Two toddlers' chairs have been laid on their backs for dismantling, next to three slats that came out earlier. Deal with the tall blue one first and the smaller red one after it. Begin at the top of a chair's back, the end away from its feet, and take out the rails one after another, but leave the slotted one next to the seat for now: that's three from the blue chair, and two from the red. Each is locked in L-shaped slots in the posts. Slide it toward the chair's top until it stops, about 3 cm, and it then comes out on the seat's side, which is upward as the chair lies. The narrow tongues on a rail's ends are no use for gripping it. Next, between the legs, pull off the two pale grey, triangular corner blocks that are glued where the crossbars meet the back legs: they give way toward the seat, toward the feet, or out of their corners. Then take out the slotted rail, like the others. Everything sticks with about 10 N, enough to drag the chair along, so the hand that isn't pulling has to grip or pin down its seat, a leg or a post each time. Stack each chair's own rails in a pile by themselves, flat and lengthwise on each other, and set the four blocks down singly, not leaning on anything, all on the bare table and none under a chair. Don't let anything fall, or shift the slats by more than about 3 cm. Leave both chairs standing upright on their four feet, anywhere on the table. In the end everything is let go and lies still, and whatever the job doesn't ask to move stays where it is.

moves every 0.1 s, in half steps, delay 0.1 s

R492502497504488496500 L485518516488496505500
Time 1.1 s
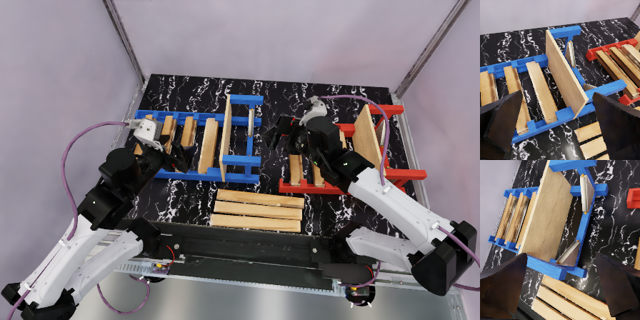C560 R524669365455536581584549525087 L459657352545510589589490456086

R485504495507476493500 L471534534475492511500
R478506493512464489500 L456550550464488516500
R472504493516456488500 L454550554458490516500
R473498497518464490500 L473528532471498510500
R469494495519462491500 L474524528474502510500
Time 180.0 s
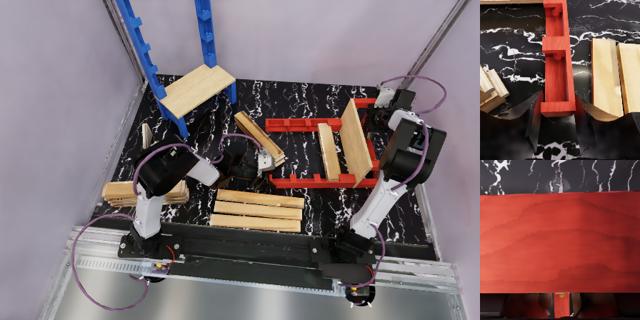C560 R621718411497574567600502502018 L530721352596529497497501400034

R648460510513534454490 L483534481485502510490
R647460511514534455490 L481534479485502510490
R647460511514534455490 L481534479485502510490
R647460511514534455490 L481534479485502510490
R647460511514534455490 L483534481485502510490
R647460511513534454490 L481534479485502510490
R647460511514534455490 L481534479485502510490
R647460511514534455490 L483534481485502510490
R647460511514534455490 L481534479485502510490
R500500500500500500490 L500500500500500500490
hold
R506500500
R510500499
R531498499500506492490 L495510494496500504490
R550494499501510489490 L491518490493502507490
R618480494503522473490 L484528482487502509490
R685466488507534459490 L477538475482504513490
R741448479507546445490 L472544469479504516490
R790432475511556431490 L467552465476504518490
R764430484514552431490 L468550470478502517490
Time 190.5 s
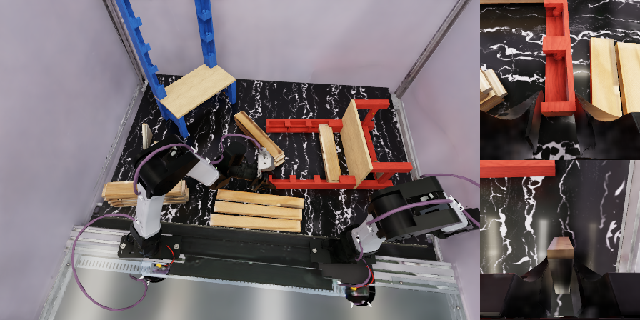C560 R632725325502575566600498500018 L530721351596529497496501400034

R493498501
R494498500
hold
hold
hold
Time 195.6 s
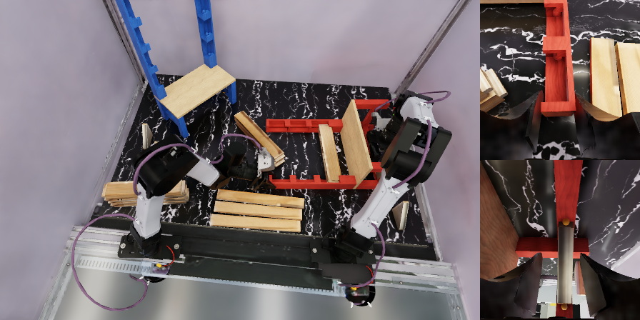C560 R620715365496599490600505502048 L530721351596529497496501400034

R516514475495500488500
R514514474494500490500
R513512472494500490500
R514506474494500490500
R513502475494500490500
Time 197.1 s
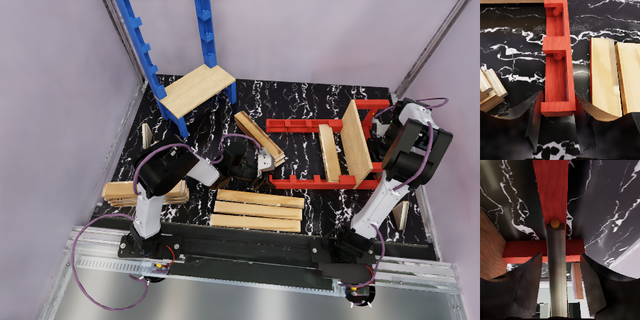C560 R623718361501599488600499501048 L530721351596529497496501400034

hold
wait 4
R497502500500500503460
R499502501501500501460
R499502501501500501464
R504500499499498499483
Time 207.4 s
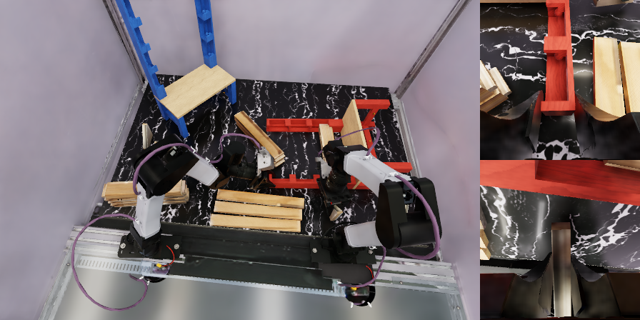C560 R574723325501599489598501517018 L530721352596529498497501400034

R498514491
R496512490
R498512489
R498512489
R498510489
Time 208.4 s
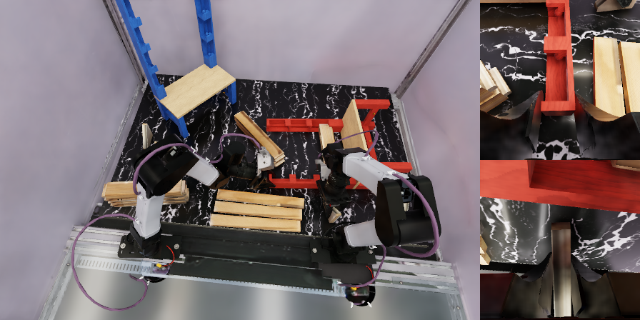C560 R573725324500599488599502516018 L530721352596529498497501400034

R500500500500500500531
R500500500500500500531
R500500500500500500529
hold
hold
hold
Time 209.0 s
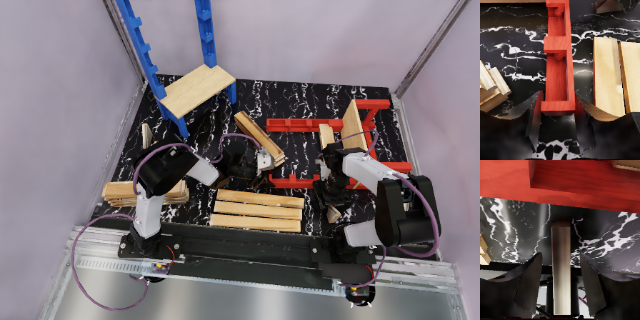C560 R573725324500599488599502516047 L530721352596529498497501400034

hold
R501460510
R500420518
R500390527501500499515
R501376531506500500515
R505406539510504499525
R508438551513506499516
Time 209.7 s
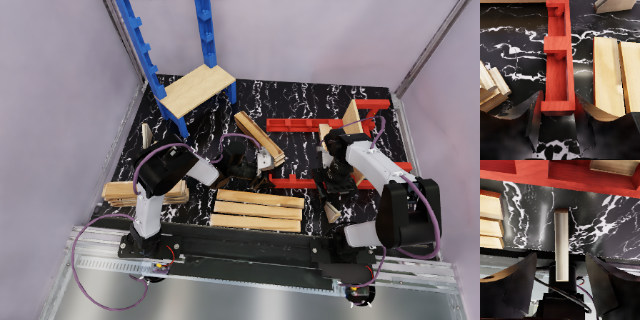C560 R572712330500600492599501516064 L530721352596529498497501400034

R511464557516508500511
R511478576518508500500
R513484590523508499500
R512484607528508499500
R511486594527506500500
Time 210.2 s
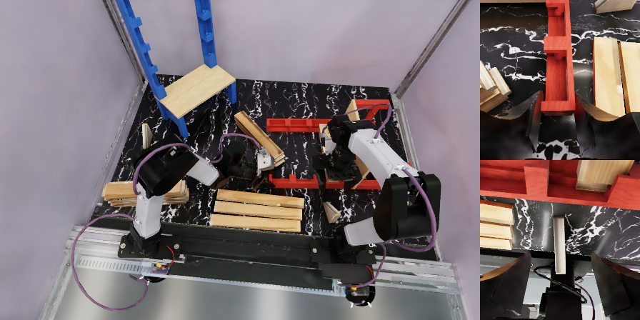C560 R573707339499600497599501513077 L530721352596529498497501400034

R513486598530508500500
R515488604530508500500
R517488619533508500500
R515488601528506499500
R518486602531506499500
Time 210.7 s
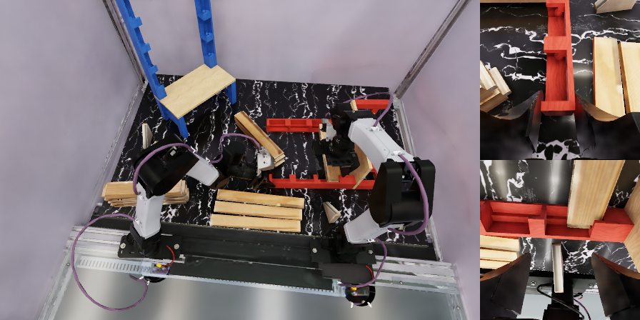C560 R574708354498600508600501509077 L530721352596529498497501400034

R522486606533506498500
R528486622537508499500
R526486605531506499500
R529486605534506499500
R532484608537506499500
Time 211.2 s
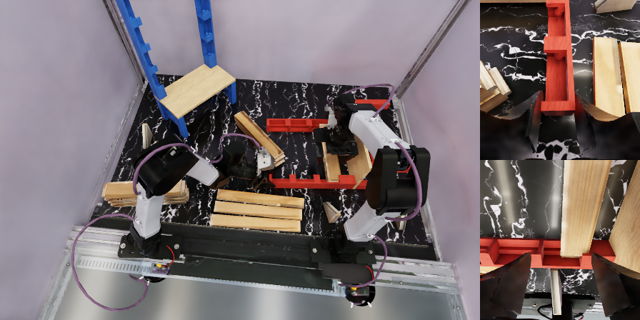C560 R576709368498598519600501505077 L530721352596529498497501400034

R537484620541508501500
R533500607540506499500
R526514589537504499500
R516532566528500499500
R512548543520500498500
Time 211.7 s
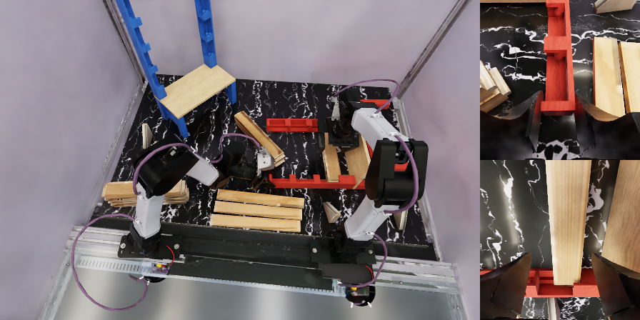C560 R580712381499594533600501500077 L530721352596529498497501400034

R509554532514500498500
R510534529514500498500
R511522530514500498500
R512514532514500498500
R511518528513500499500
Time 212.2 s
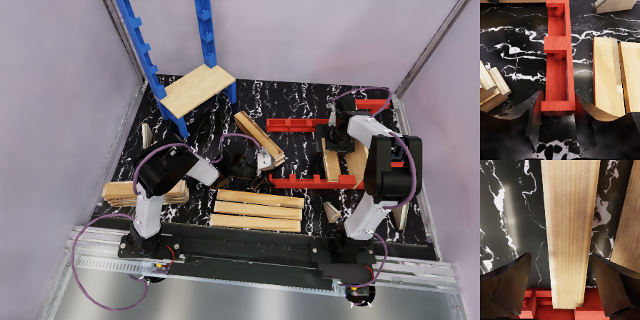C560 R580721382499594535600501500077 L530721352596529498497501400034

R510522520510500499500
R510520518510500499500
R510516520510500499500
R511514522510500499500
R510514520510500499500
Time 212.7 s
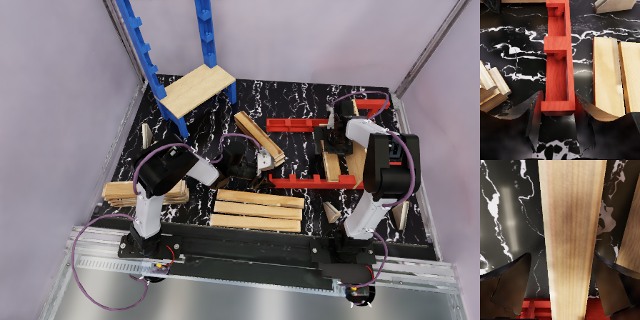C560 R579725383498593536600502500077 L530721352596529498497501400034

R509508519509500498500
R510504518509500498500
R512498519509500498500
R513496518509502498500
R512498516509500498500
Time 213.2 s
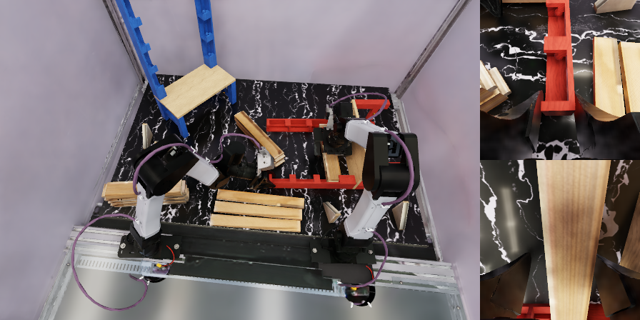C560 R579727383498593536600502501077 L530721352596529498497501400034

R512498516509500498500
R510498515507500499500
R509498510
R507498507
hold
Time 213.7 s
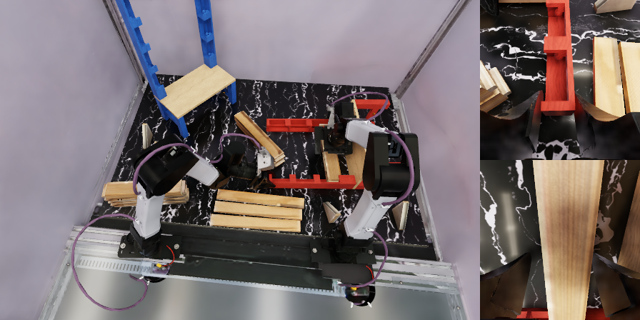C560 R580727385499592539600501500077 L530721352596529498497501400034

hold
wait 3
R501498499
R506498498
R506498498500500500460
R504498499500500500460
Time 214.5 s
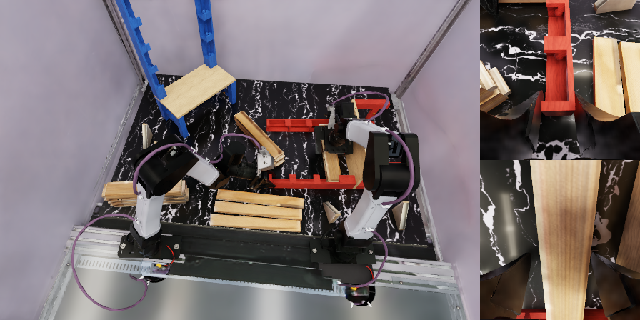C560 R581727385499592540600501501072 L530721352596529498497501400034

R501498499500500500460
R500498497500500500460
R499498499500500500460
R500498497500500500460
R469500498500500508490
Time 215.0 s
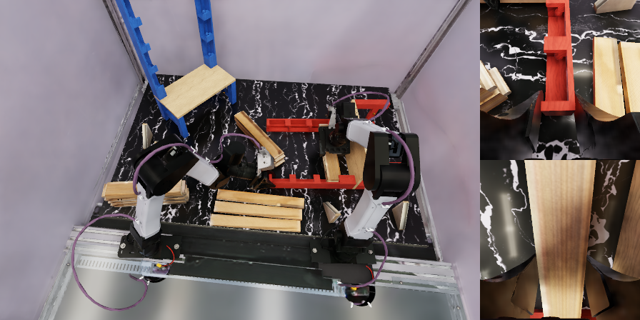C560 R581727385499592540600501501051 L530721352596529498497501400034

R438500499500500516490
R442500498500500516490
R415502498499502523490
R394500498500500530490
R402502499500498527490
R405504496498500528490
R397504495498502534490 L501498504
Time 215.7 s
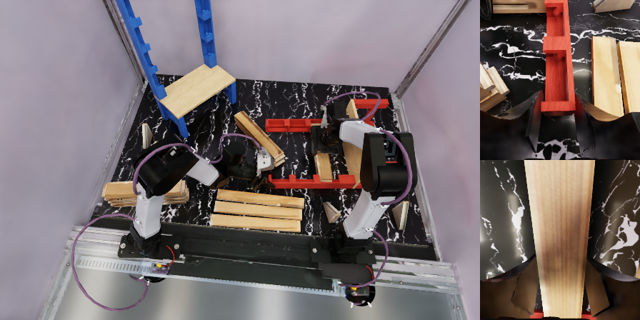C560 R573727386495591541600505501051 L529721352596529497497501400034

R380504494498502540490 L501498504
R363504493497502545490 L501498504
R363504493496502547490 L503498503
R365504489496502549490 L504498504
R400502487493502541490 L505498503
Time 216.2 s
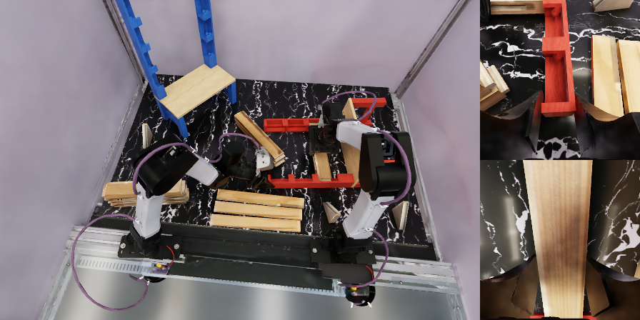C560 R572727387498590543600501501051 L529722352596529497496500400034

R426500486494502532490 L505498503
R444498485493502525490 L507496505
R446498487493502525490 L507496505
R458498486493502519490 L507496505
R471498486493502517490 L505498503
R480498486492502512490 L505498503
R488498487492502509490 L505498503
R492498485494502508490 L505498503
R498498486493502507490 L505498503
R501498486493502504490 L502498506
R505498488494502502490 L502498506
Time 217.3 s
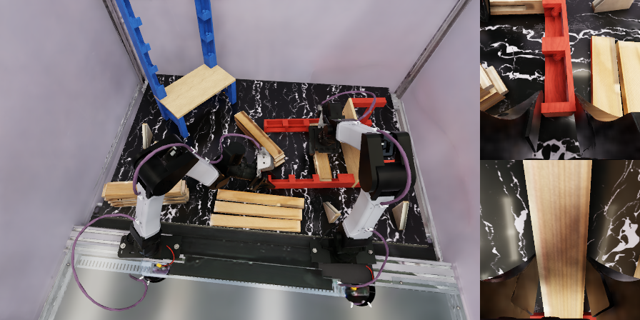C560 R572727387499591542600500502051 L529721351596529497497500400034

R509498486494502500490 L501498507
R509498486494502500490 L501498507
R508498488494502500490 L501498507
R505498488494502500490 L501498507
R504498486494502500490 L498498507
R504498486494502500490 L498500507
R504498486494502500490 L498500507
R504498486494502500490 L500500506
R503498489494502500490 L500500506
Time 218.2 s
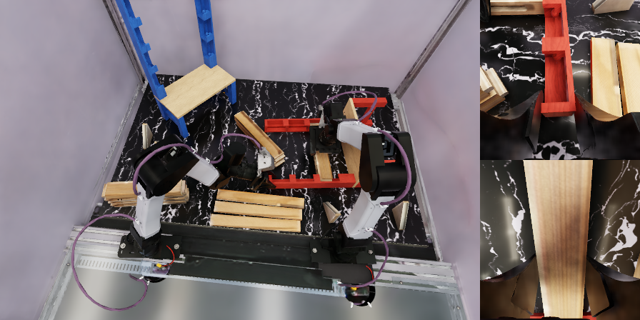C560 R573727387499591542600501501051 L530721351596529497497500400034

R503498489 L498500504
R500498492 L498500504
R500498494
hold
hold
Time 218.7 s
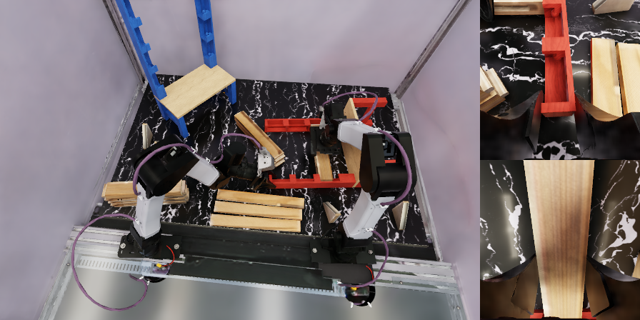C560 R574727385499592540600501501051 L530721352596529497497500400034

R499496501
R498498504
R498498504
R498498504
R498498504
R500498503
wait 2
R500466503
R501434501
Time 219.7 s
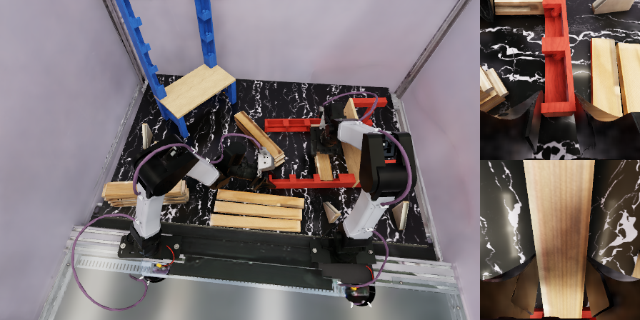C560 R574727385499592539600501501051 L530721351596529497497501400034

R503400503
R504376507
R475390523508488500490
R446420532508476500490
R446458527506474500490
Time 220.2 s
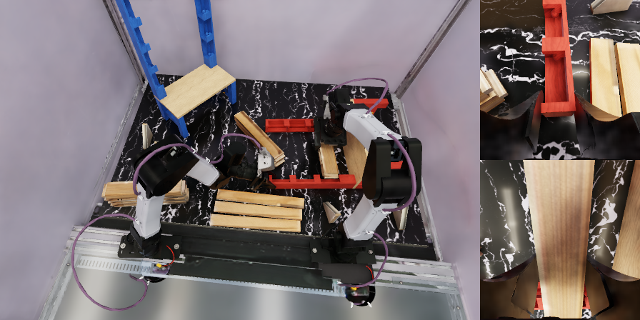C560 R573711385499593537600500501051 L530721351596529496496501400034

R426482525503470500490
R419494532503470500490
R411496542503470500490
R401492548507468502490
R398490548510468502490
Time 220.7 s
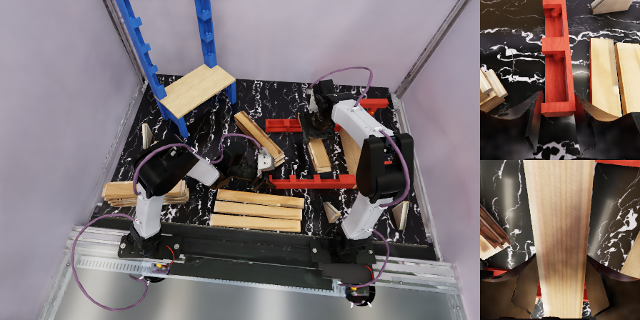C560 R560707386494594534599501516051 L530721351596529496496501400034

R400492547510470502490
R398494545510470502490
R395496545508470503490
R397496544508470503490
R396496542508470503490
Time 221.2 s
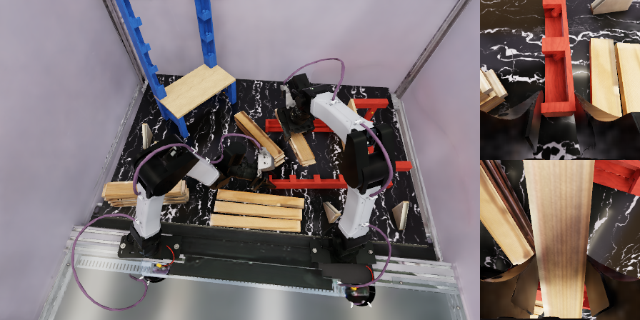C560 R543706391488594532595501532051 L530721351596529496496501400034

R396498539510470502490
R396498536511470503490
R393500533511466503490
R393500533510466505490
R402498534510466505490
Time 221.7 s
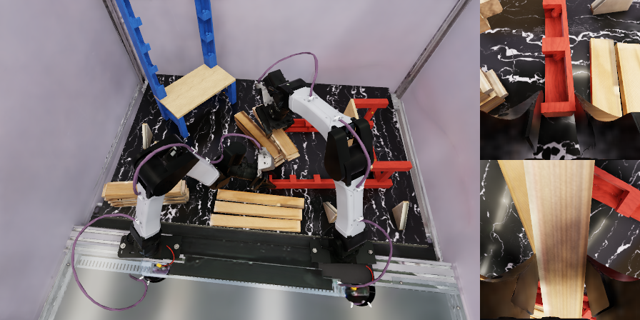C560 R525705395483594531589501546051 L530721351596529496496501400034

R422514529510470505490
R445528522508474503490
R465528518508482503490
R472532520510486505490
R473532521510488505490
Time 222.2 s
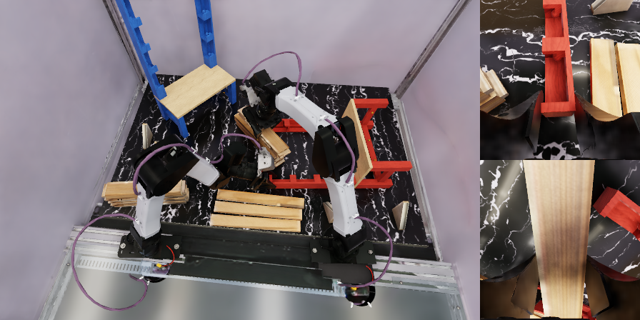C560 R516707396479594528582502557051 L530721351596529496496501400034

R473538521511490506490
R473538521511490506490
R472538522511492506490
R472534522511492506490
R472532525512492508490
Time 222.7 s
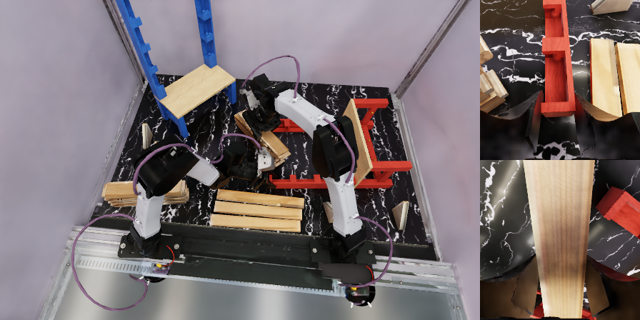C560 R517711396479594527582502557051 L530721351596529496496501400034

R472536522511492506490
R473532521510492505490
R473524521511492506490
R473520521511492506490
R475518520511492506490
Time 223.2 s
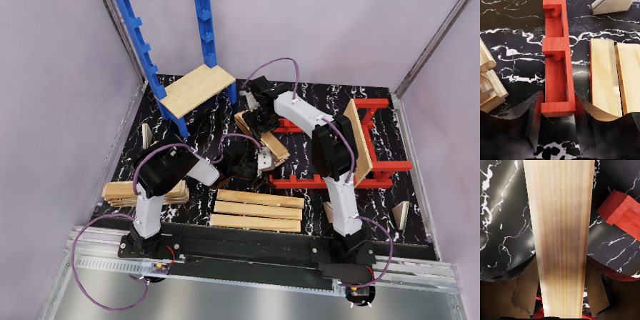C560 R516714397479594527582502557051 L530721351596529496496501400034

R475516520511492506490
R475516520511492506490
R476514518510492505490
R478508517510494505490
R482504513507496505490
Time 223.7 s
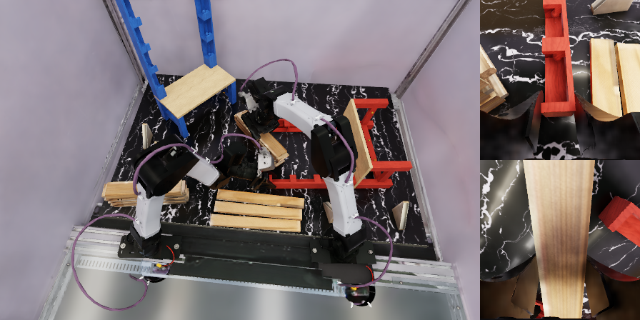C560 R515715398478593529581501559051 L530721351596529496496501400034

R487502509504498504490
R491500505
R494498502
R496498501
R496498501
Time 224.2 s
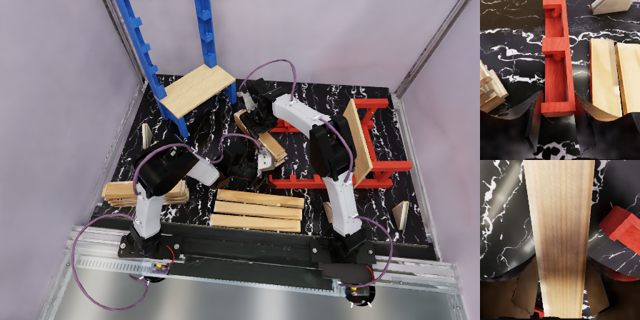C560 R514716399476592531580500560051 L530721351596529496496501400034

R496498501
R496498501
R496498501
R496498501
R497498500
R496498501
R497498500
R496498501
R497498500501500501524 L500502500499500501522
R497498500501500501524 L500500500499500501522
R497498500500500500523 L500500500499500501521
R509500498 L496506493
R520502498499504493500 L494512487493502504500
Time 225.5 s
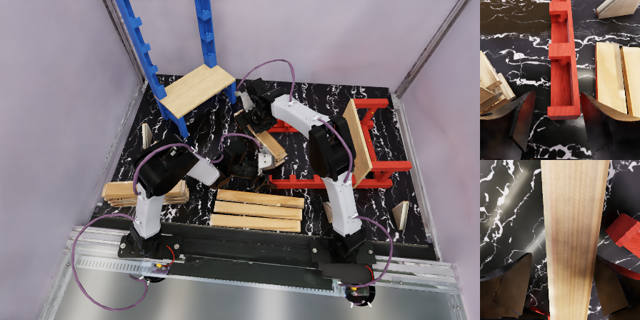C560 R511715399472591531578503562074 L531720353596527499498504400055

R523502501499506493500 L494512487493502504500
R521502500499506493500 L494512487493502504500
R520464498499504493500 L462490488493502504500
R517426498498504494500 L431468489493502504500
R520402498499506496500 L410438489494498502500
R524396500500510497500 L403414496499492501500
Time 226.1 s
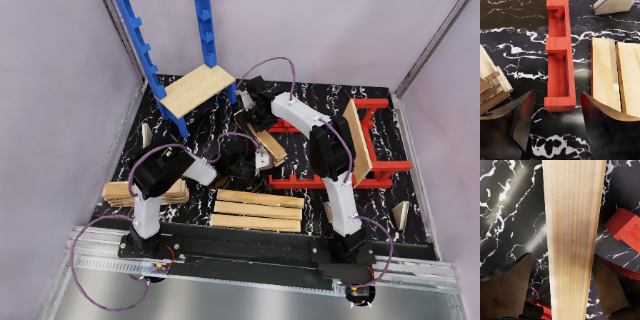C560 R511710399473591531579502562074 L526718352596529499498502400055

R556432485495516494500 L417418491499490501500
R588454475489522491500 L427442482494492505500
R602460476491524492500 L435470478488492508500
R609452475495524494500 L452502482487494509500
R608448474497522497500 L466520482488496511500
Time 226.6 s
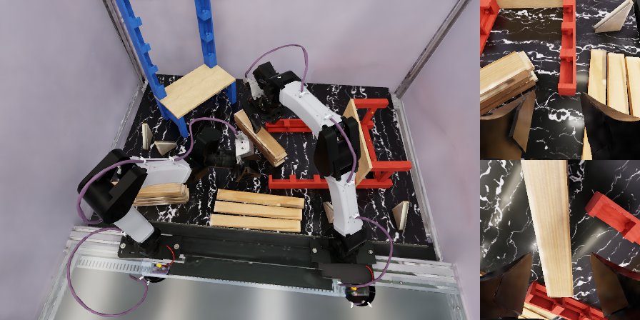C560 R520701399477593530584503554074 L514698354597524507506506400055

R604452472499520499500 L481530485487500509500
R574464477499514499500 L485530486488500508500
R574470477497514497493 L485526489493500507500
R575472476497514497493 L488522489494500505500
R590472468496516496495 L489518491496500504500
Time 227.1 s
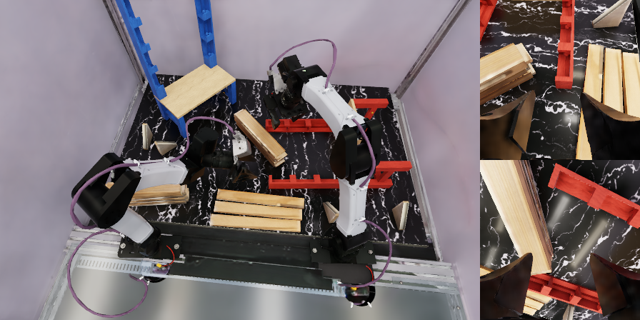C560 R535695398482593532590503543070 L511699353596527507507503400055

R574472472497512497500 L493510495
R579468475500512497500
R578470473500512497500
R590472468497512497500 L500496500
R568476471497508497500 L501496501
